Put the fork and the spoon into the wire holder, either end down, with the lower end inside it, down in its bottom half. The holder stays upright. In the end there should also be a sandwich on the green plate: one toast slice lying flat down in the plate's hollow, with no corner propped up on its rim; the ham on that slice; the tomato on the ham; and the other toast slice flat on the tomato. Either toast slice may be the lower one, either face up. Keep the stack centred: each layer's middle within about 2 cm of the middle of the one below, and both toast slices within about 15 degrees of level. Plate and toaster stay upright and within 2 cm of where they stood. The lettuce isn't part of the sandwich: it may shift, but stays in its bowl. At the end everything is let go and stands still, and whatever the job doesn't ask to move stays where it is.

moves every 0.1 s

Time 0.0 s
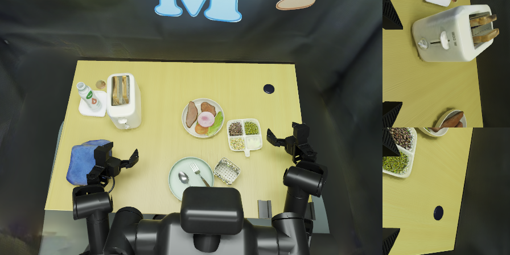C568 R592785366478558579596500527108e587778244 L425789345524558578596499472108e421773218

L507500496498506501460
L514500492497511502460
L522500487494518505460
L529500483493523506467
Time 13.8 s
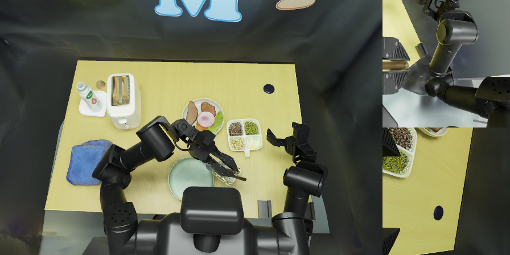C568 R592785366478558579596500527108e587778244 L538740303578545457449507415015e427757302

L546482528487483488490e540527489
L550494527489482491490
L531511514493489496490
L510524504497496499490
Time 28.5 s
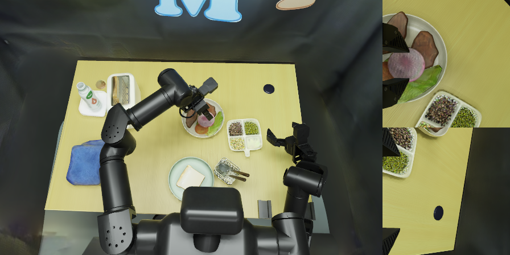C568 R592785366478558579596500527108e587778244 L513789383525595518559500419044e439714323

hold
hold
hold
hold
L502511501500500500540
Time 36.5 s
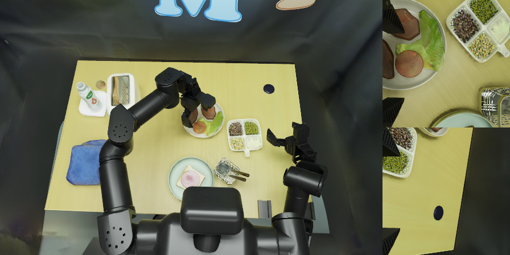C568 R592785366478558579596500527108e587778244 L505791374520597484437500422100e439715322

hold
hold
hold
L502513502504500504480
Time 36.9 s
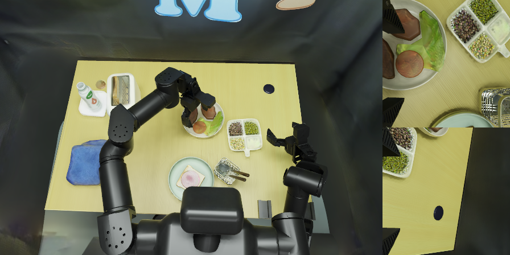C568 R592785366478558579596500527108e587778244 L505792375519597485437500422098e440715322

L503525503507500508480
L505536498505501507484
L504543497503501504493
L500538497
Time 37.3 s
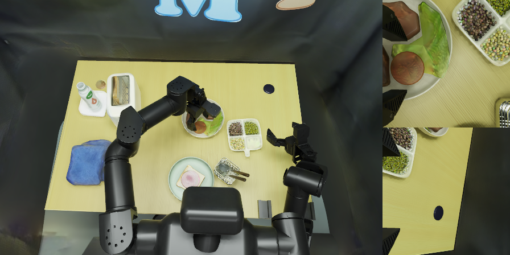C568 R592785366478558579596500527108e587778244 L506806375512599492437501423080e444719322

L499527498
L499520500e505517497
L500518499e505517497
L502511498
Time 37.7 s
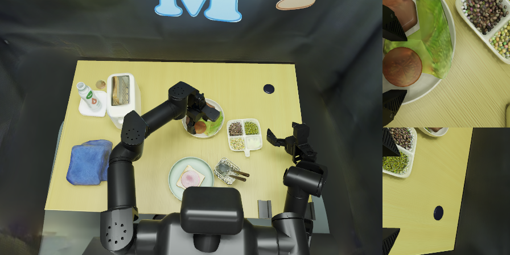C568 R592785366478558579596500527108e587778244 L506814375511599492437500423080e446725322

L501503500
hold
hold
hold
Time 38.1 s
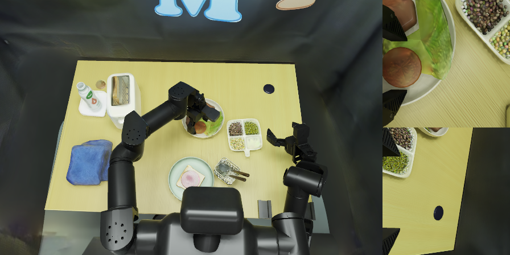C568 R592785366478558579596500527108e587778244 L506815375511599491437500423080e446726321

L500500500500500500478
L500500500500500500478
L500500500500500500483
L500500500500500500492
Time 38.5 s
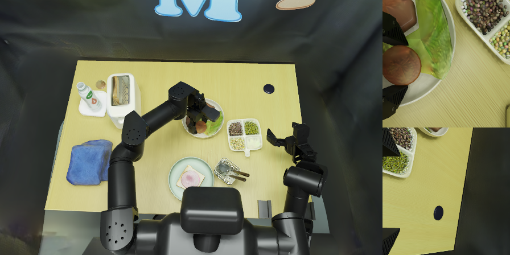C568 R592785366478558579596500527108e587778244 L506815375511599491437500423067e446726321

L500500500500500500492
L500500500500500500492
L501489501
L501478502
L501463503
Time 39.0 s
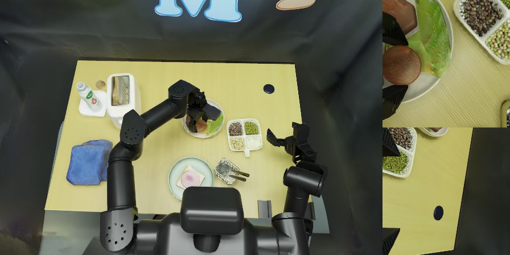C568 R592785366478558579596500527108e587778244 L506809375511599491437500423067e444723322

L500456501
L498461482501501500490
L494470463501502500490
L492483448500504500490e455497492
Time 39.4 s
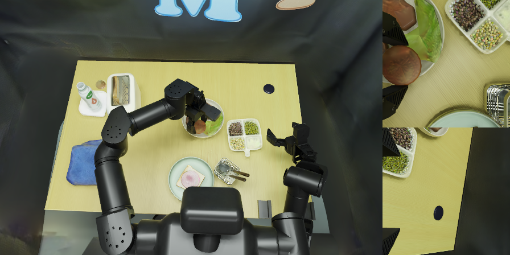C568 R592785366478558579596500527108e587778244 L504796365510599492436500423066e432716321

L492491443500505500490e459504489
L493496438499504499490
L491495440499504499490
L490495441500504499490
